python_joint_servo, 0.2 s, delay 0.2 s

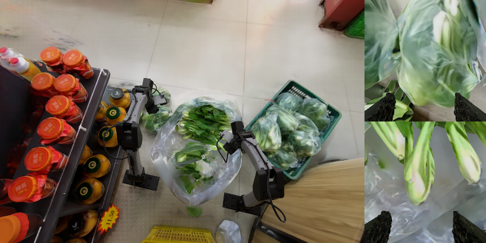R joints 19 103 68 -52 -4 -37, 304 -181 163, 3 7 -100, 84 -55 -2, 57. L joints 6 122 106 -68 6 60, 433 329 210, 10 -9 -99, -82 -57 -3, 56. Camera 19 46 1213, 34 8 -94, 22 -98 -1
right.servo_j([0.340, 1.795, 1.194, -0.914, -0.062, -0.654])
right.gripper.move(0.057)
left.servo_j([0.098, 2.127, 1.841, -1.190, 0.102, 1.056])
left.gripper.move(0.056)

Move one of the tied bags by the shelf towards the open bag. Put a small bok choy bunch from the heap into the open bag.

right.servo_j([0.360, 1.786, 1.191, -0.885, -0.086, -0.691])
right.gripper.move(0.058)
left.servo_j([0.112, 2.162, 1.918, -1.258, 0.152, 1.137])
